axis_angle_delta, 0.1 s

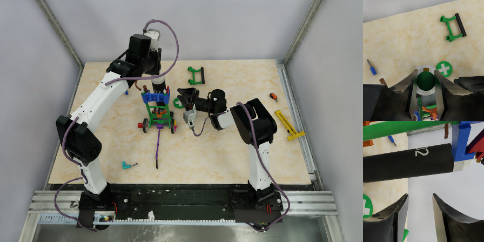R 434 -1 140, 26 96 1, 19 -6 98, 36. L 486 87 274, 81 -24 -53, -27 -96 2, 25. Camera -158 -46 946, 49 4 -87, 1 -100 -4

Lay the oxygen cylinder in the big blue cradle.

right position: 0.0 0.0 0.0; rotation: 0.26 0.96 0.00 0.1; gripper: 3.7
left position: -1.6 0.0 1.0; rotation: -0.06 -0.78 -0.62 2.4; gripper: 1.3
